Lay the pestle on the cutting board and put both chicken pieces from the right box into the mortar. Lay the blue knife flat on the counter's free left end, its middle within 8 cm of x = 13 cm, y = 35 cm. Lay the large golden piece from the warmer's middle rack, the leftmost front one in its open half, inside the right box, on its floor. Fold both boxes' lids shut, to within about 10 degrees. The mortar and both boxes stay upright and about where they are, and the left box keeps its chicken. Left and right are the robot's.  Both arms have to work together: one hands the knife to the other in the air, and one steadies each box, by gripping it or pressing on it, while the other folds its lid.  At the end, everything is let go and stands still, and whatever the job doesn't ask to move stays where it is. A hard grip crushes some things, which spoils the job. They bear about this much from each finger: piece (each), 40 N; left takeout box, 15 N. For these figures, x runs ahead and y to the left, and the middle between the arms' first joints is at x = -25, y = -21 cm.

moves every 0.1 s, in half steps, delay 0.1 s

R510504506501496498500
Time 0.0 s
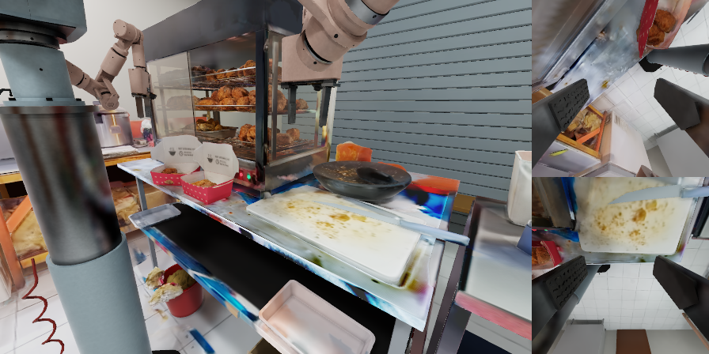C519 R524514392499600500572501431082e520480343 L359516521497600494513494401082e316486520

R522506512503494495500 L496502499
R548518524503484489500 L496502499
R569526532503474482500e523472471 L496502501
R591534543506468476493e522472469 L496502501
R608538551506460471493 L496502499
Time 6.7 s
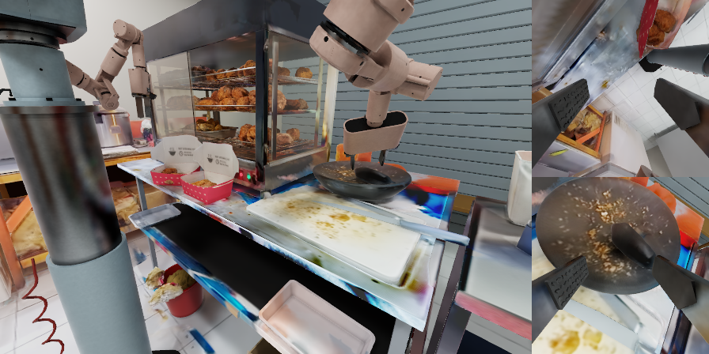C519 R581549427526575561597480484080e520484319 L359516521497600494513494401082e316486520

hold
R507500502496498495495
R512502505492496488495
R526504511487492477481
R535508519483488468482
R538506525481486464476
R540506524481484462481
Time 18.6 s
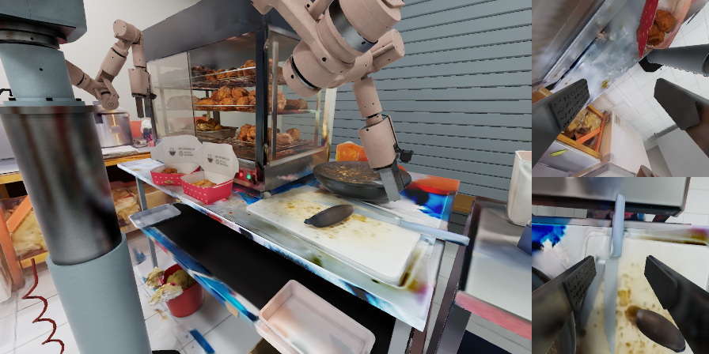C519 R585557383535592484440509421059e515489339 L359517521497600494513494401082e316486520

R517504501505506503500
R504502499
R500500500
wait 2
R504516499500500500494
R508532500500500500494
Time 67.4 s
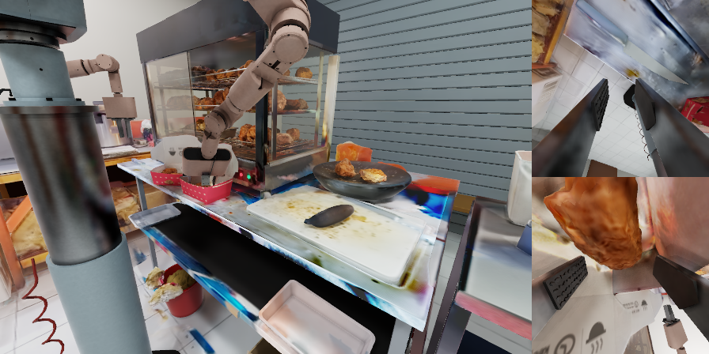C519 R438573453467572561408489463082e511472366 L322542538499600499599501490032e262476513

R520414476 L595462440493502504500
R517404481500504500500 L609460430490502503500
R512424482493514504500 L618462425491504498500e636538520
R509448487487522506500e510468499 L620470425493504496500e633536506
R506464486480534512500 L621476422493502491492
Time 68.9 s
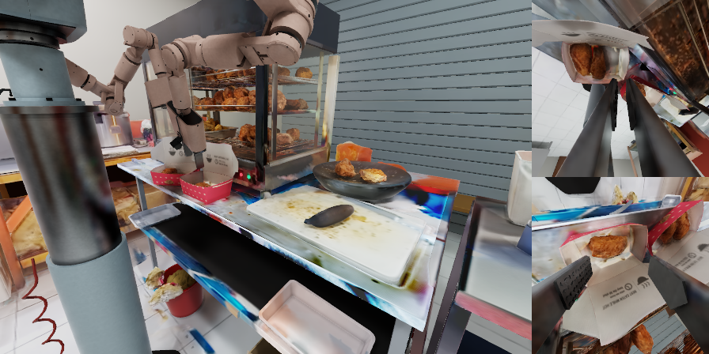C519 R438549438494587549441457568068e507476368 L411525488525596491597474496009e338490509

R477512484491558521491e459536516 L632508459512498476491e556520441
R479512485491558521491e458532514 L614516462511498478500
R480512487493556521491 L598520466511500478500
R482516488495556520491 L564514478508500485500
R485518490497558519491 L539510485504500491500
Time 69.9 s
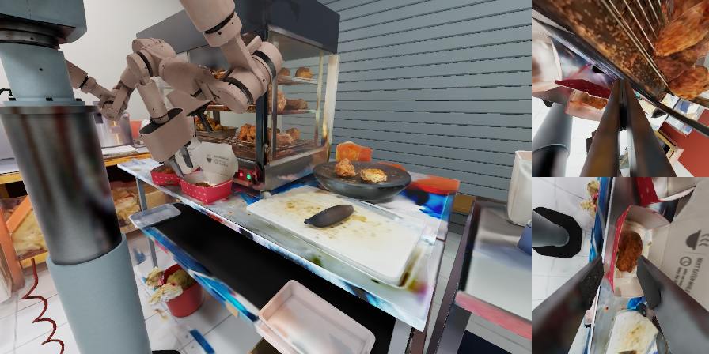C519 R431556433511590543548457577039e485497369 L445528478548588501588453494000e350494496

R496508499504516505491
R498504501503508503491
R499502498500502500493e504492507
Re505490509
hold
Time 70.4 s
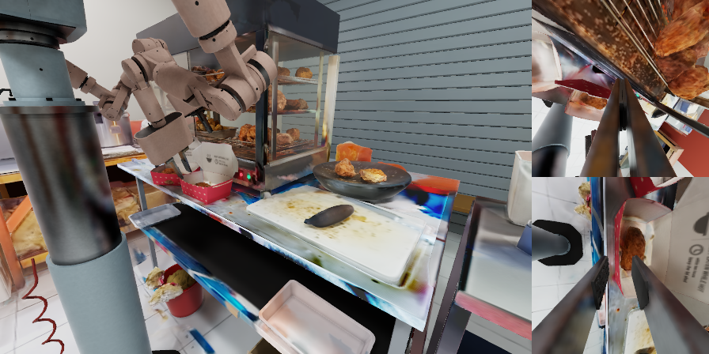C519 R431558433513589543558458569026e482500367 L445528478548588501588453494000e350494496

hold
hold
R502514506 L504514499500500500509
R503528512 L506528500
R506542515500500500495 L508546500501498502500
R507550519500500500495 L513556501
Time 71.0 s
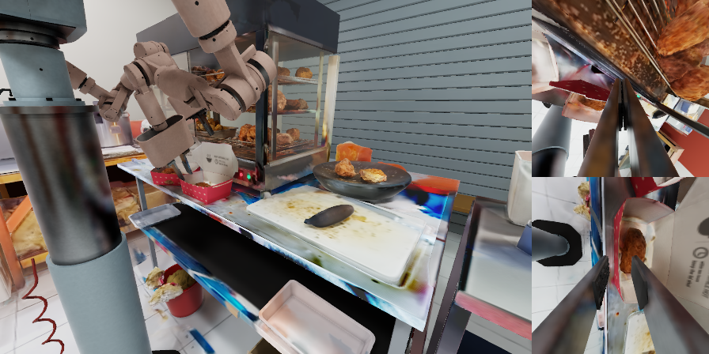C519 R431562435513589544558458569025e482500367 L446532478548588502588452494000e349495495

R508542514500500500495 L510550499500498500500
R505532511e502498501 L506540498
R502516506500500500495e502494506 L502520499
R502504501500500500495 L500506500
R501500502500500500495
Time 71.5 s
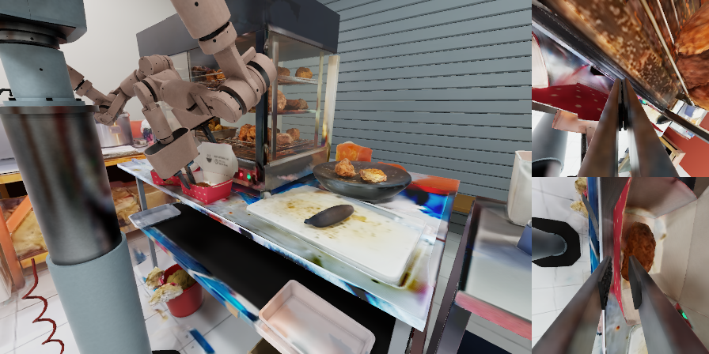C519 R433570438513589543558458570018e482501366 L448541478548588502588453495000e348498492

R500500500500500500495
R500500500500500500495
R500500500500500500495
R500500500500500500495
R500500500500500500495
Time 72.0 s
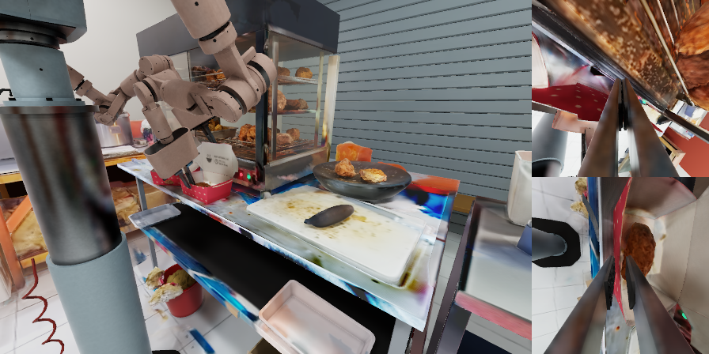C519 R433570438513589543558458570011e482501366 L448541478547588502588453495000e348498492

hold
hold
hold
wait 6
L493498491
L486496481
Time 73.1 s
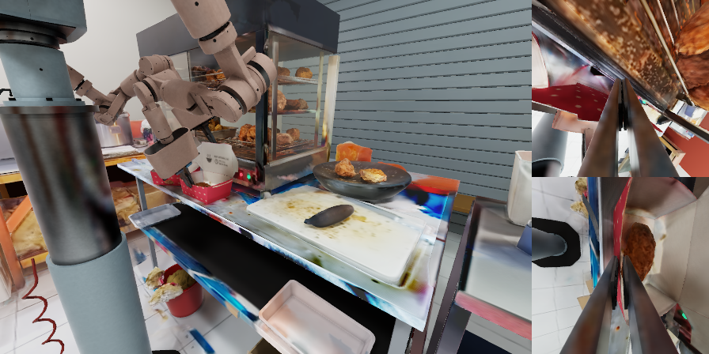C519 R433570438513589543558458570005e482501366 L448541478548588502588453495000e347498492

L470494461
L455494444
L451504437
L450514433
L451530435
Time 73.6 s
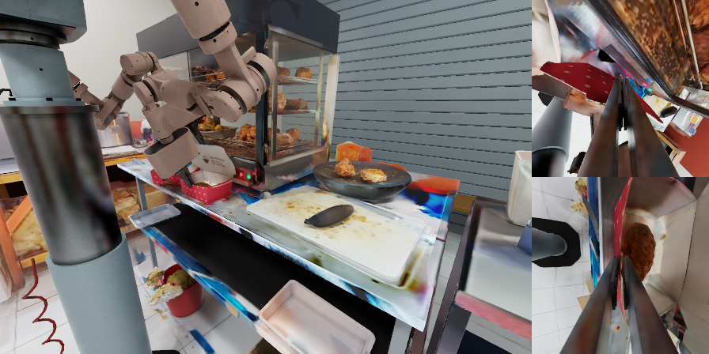C519 R433570438513589543558458570005e482501366 L439541466548588503588452495000e344503487

L454540440
L460552447
L464562454e453540453
Re503492510 L471560464e456534456
Re503490510 L478554475
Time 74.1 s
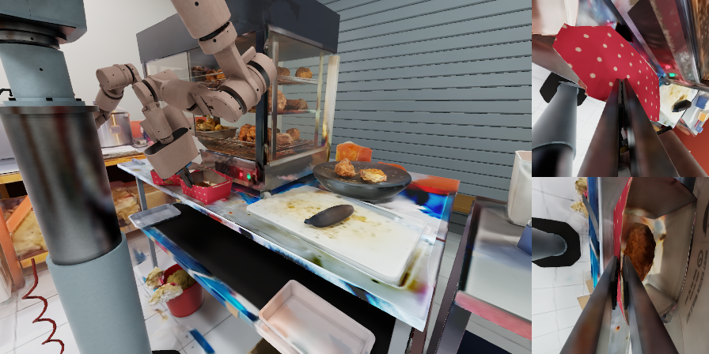C519 R433570438513589543558458570005e482500366 L428553452548588503588452495000e334512478

L487540485
L492530492
R498500499500502500509 L495516495e488510480
R497502497500500500509 L498504499e495508481
R496498495
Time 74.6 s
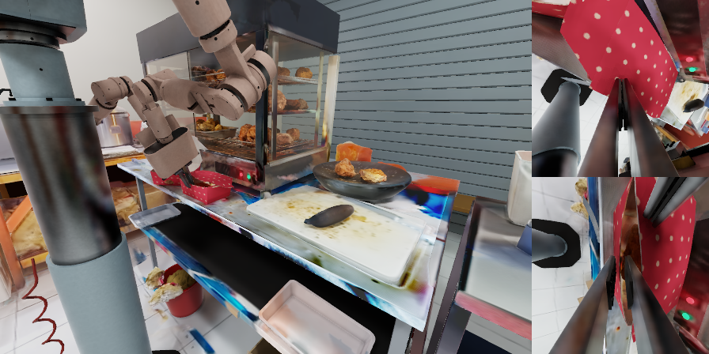C519 R432570438513589544558458569011e483500367 L426561449547588502588453494000e328516474

R498492494
R495482491
R494474485
R495482491
R499496498 Le499504488
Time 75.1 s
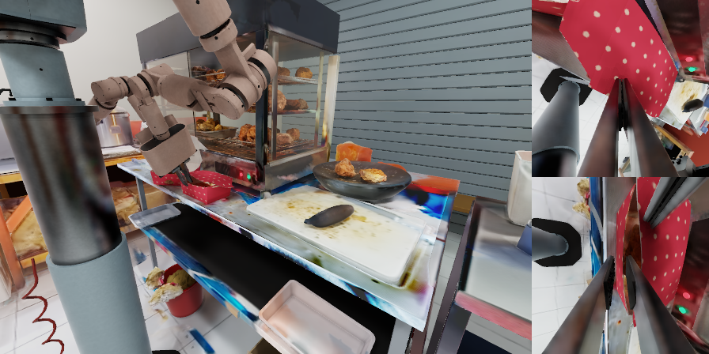C519 R431567435513589544558458570013e483499367 L426561449547588502588453495000e328516473

Le499504488
hold
hold
hold
R493492490 L498486501
R486484481 L494472500
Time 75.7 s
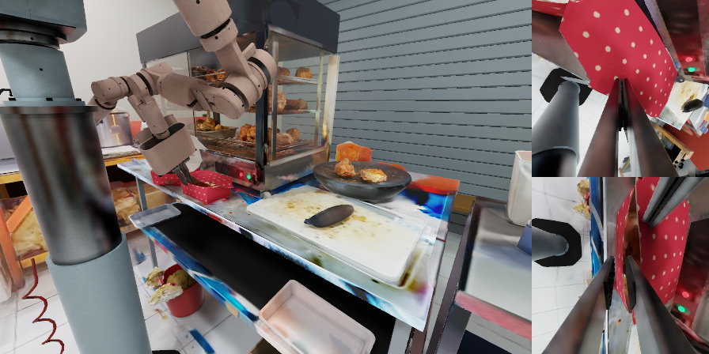C519 R431566435513589543558458570013e483499367 L426561449547588503588453495000e329516471

R470476488499488504500 L493438512502486501500
R456470498500476508500 L493410527504476505500
R444472537503464512500 L492400558507458509500
R435474572504454513500e520454536 L489398586507440510500e597464468
R435484601509454510509e508456542 L473416603509436510500
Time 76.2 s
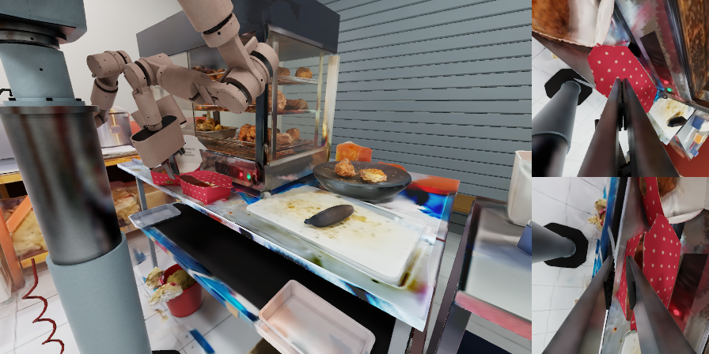C519 R419560437497589545544461581013e484496370 L422542459539590517589458516000e340513468

R434494618515454508509 L461436613510436507500
R443508607514462506505 L444460618511442503500
R453516592512470505500 L434474618511448501500
R468514563509480502500 L420490620510454499500e469502552
R479510537505490503500 L417498617510460497500e452510557
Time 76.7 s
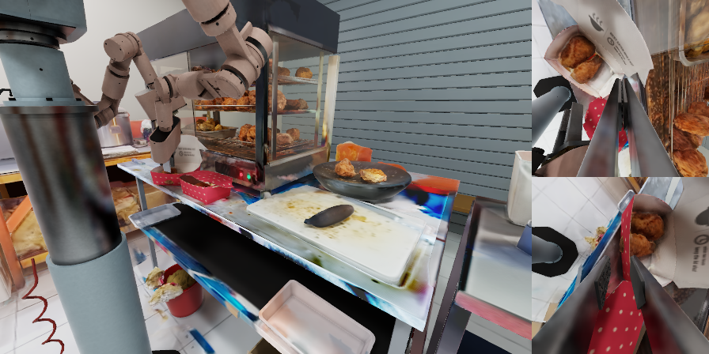C519 R405561463475583549514453587023e482489379 L408530489519589541571458557000e348508470

R488504518e485510500 L420504606508468498500
R495500505e491512496 L430508590505476496500
L450508564501484498500
L469506538499490498500
L486502516
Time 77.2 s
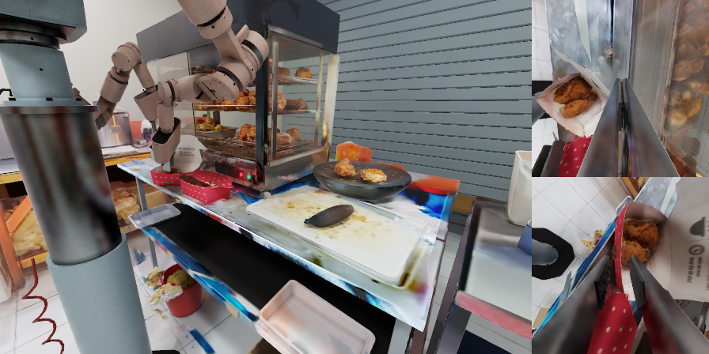C519 R403562467472582550512451587023e479490379 L392531512511587549554454570000e337510481

L495500504e499506490
Le501504487
hold
hold
hold
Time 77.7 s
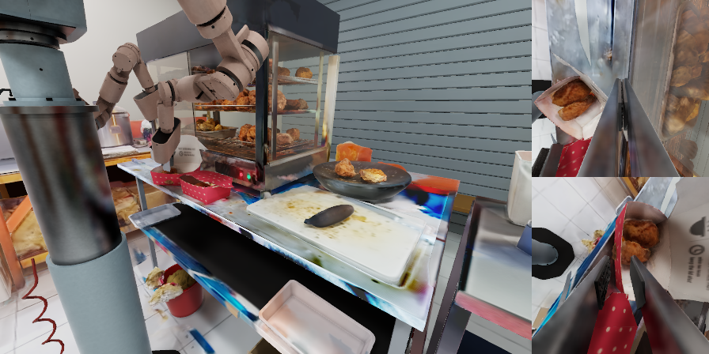C519 R403562467472582550512451587023e479490379 L390531513511587549553453571000e335511481

R496512507 L499516504
R494524516 L497530511
R490534524500502500495 L494542516
R485540527500502500495 L493552521501498502500
R483534521 L493548519e470518481
R488526516 L494538514500498500500e478516479
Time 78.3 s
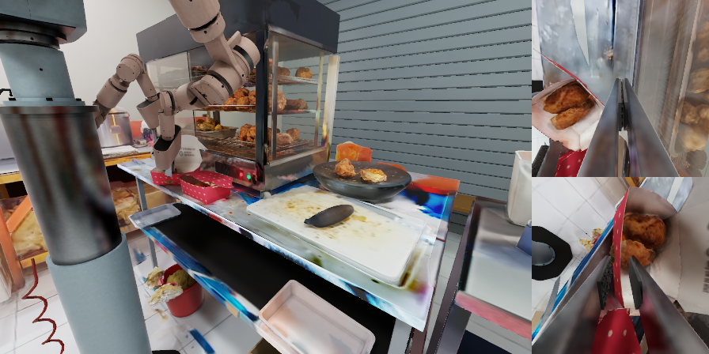C519 R401569471473582550512451586020e473492380 L390540517511587549553453571000e329513480

R494514508500500500495e480512495 L494522508
R496504501500500500495e490510494 L496506501
R498502499500500500495
R498498501500500500495
R500500500500500500495
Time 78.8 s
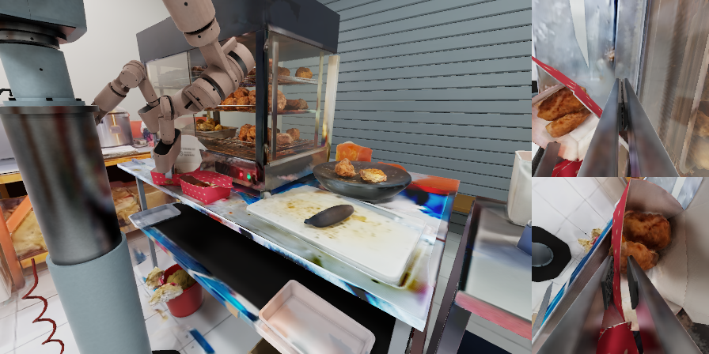C519 R400572473474582550512451586015e470494380 L390544518511587549552453571000e327515478

R500500500500500500495
R500500500500500500495
hold
hold
hold
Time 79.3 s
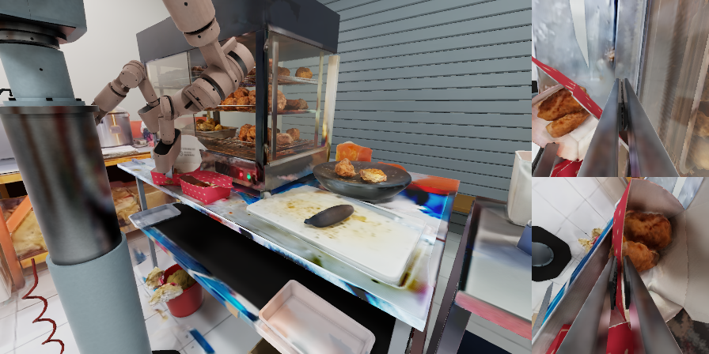C519 R400572473474582550512451586006e470494380 L390544518511587549552453571000e327515478

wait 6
L499498490
L498494478
L493492452
L492490427
L493500417
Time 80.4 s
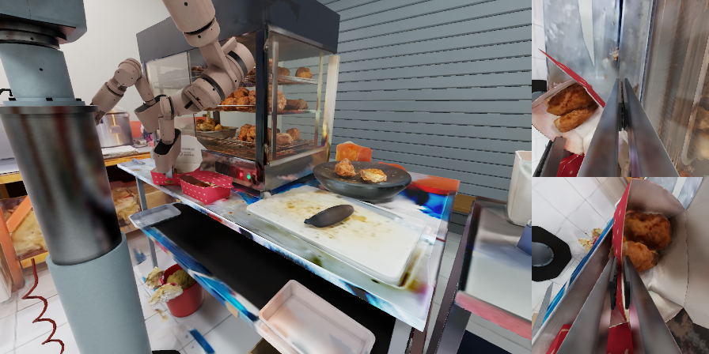C519 R400572473474582550512451586006e469494380 L388542511510586549551453572000e327516474

L493512417e501516429
Re494510493 L492526419e489518424
Re493512491 L492536419
L494548427
L494558435
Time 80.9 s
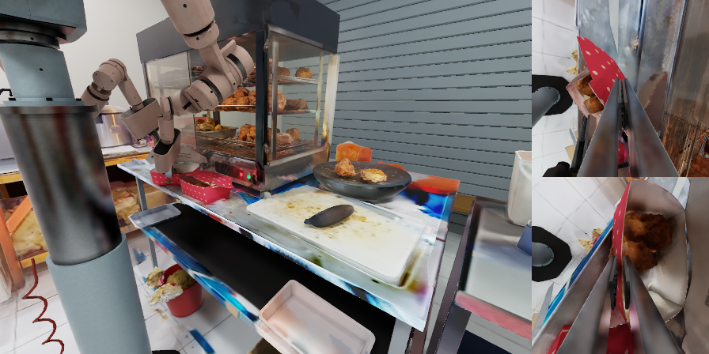C519 R400572473474582550512451587006e469495380 L386548491510587549551453572000e325520458

L493558452
L495552468e466506447
L496540480e475504449
L497532482
R499502498500500500508 L497516490
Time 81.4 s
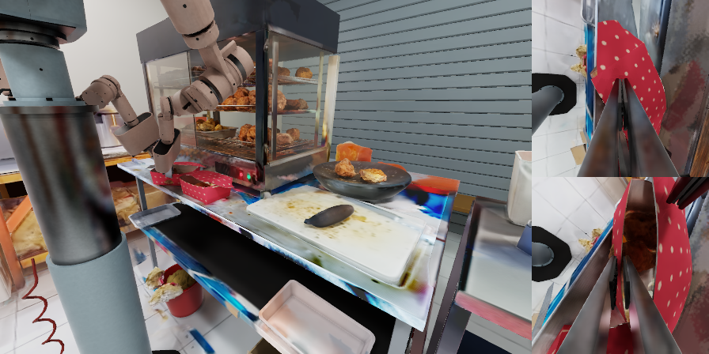C519 R400572473474582550512451587006e469495379 L386560481510587549552453571000e317522447

R499502496500500500508e495512489 L499504498
R500498494e497512488 Le501500481
R502494491 Le500500479
R507484488
R510478483
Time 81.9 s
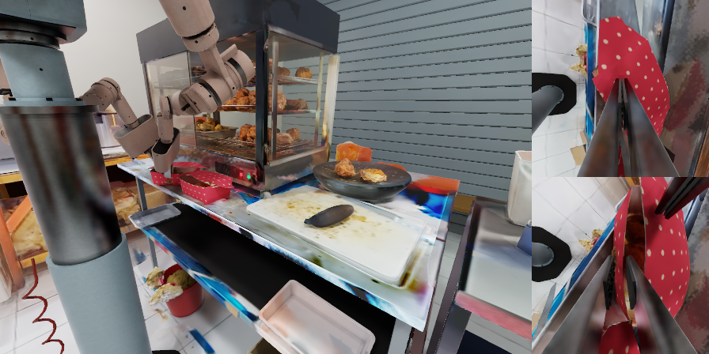C519 R399571472473582550512451586013e469497378 L386561480510587549552453572000e316522444

R507486490
R503496497
hold
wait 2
R503496489 L499484496
R504492478 L498468494
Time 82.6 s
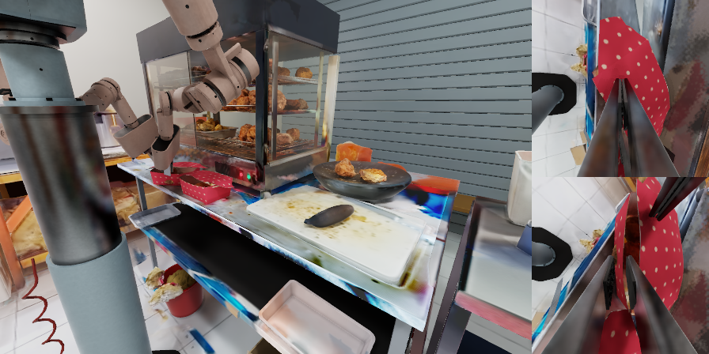C519 R400568470473582550512451586013e472496376 L385561480510587549552453572000e316522444

R514476454 L503462512
R523460435 L506460529
R531450433 L508474537
R536450438 L506492538
R529464454 L503498524
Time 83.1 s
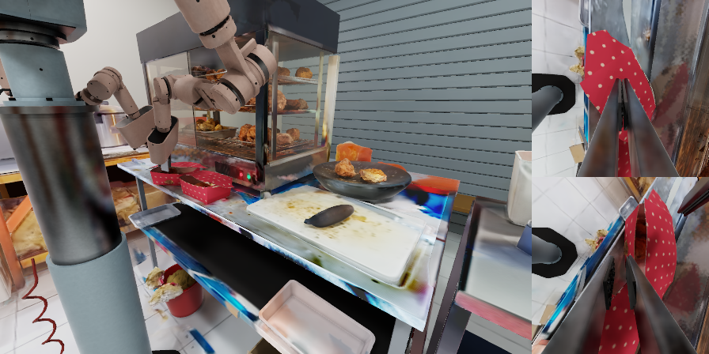C519 R405559456473582550512451586013e482497371 L386553485510587549552453572000e321522446

R519478472 L500498508
R507488488
R503498497 Le503500510
Le503500512
hold
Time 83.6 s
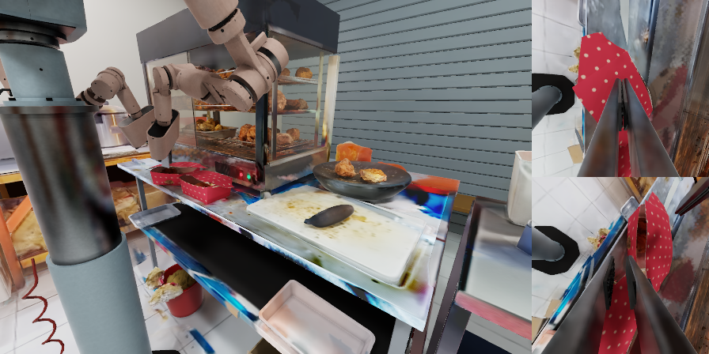C519 R408555451473582550512451586013e487495369 L386553487510587549551454572000e321521449

hold
hold
R503492495500500500516 L497496503500500500515
R506486490500500500516 L493490504500500500515
R507482490500500500523 L491486505500500500522
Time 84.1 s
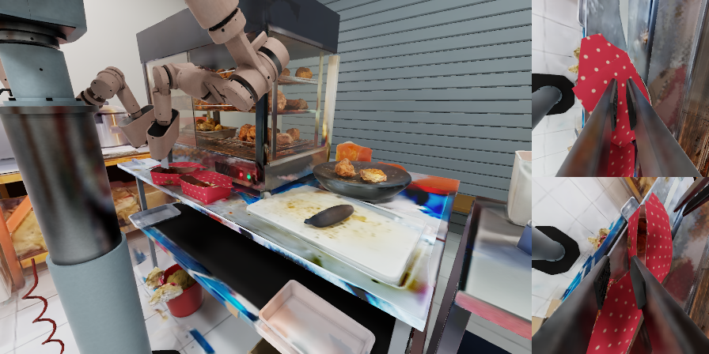C519 R409554450473582550512451586026e488495368 L386553488510587549552454572012e321521449

R509482489500500500518 L491486505500500500517
R509480489500500500524 L491486507500500500522
R509480489500500500519 L491484507500500500517
R509482489500500500521e520480505 L491484507500498500522
R507484490500500500516e521478507 L489484505500498500518
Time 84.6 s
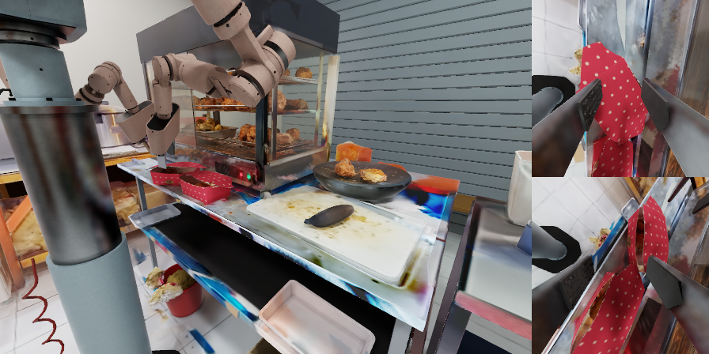C519 R411549447473582550512451586070e491493368 L384549489510587549552454572054e322521450

R505490496500500500505 L491486505500500500520
R502496499 L491486507500500500515e503500510
L495492504500500500505
hold
hold
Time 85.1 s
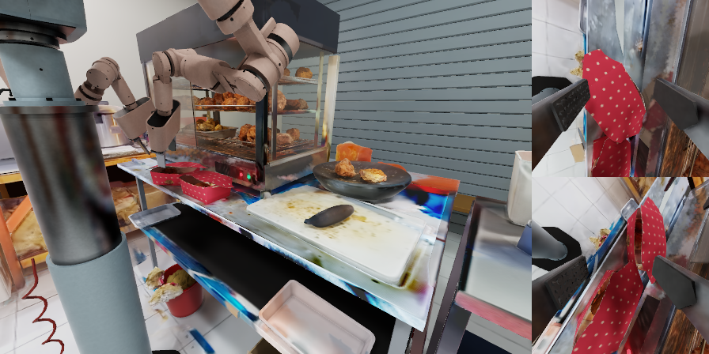C519 R411547446473582550513451586080e493491369 L382546490510587549552454572080e323521451

hold
hold
hold
hold
hold
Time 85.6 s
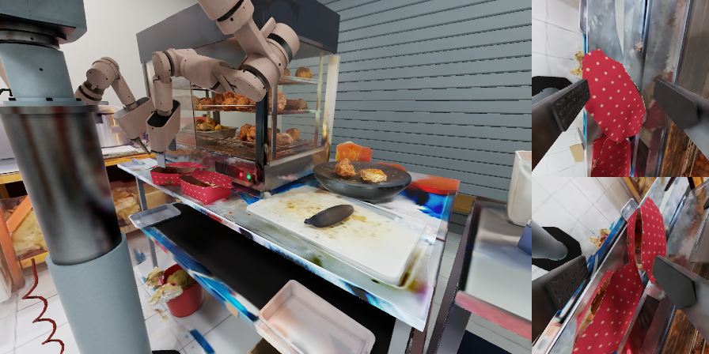C519 R411547446473582550513451586080e493491369 L382546490510587549552454572080e323521451

hold
hold
hold
hold
hold
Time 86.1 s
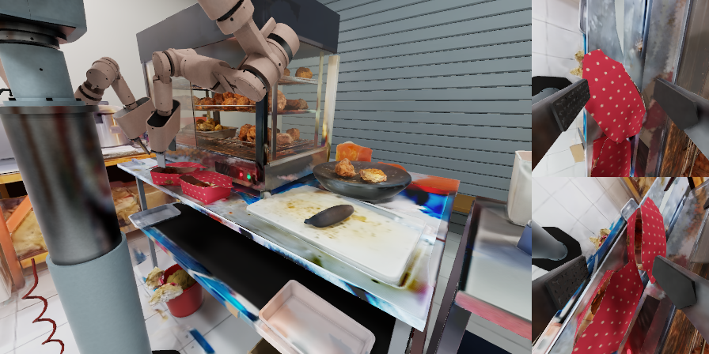C519 R411547446473582550513451586080e493491369 L382546490510587549552454572080e323521451

hold
hold
hold
hold
hold
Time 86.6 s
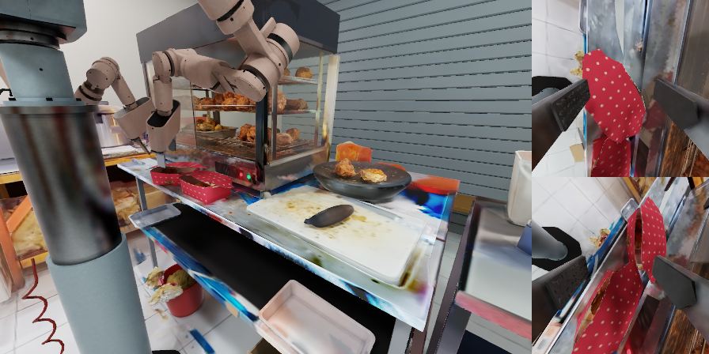C519 R411547446473582550513451586080e493491369 L382546490510587549552454572080e323521451

done
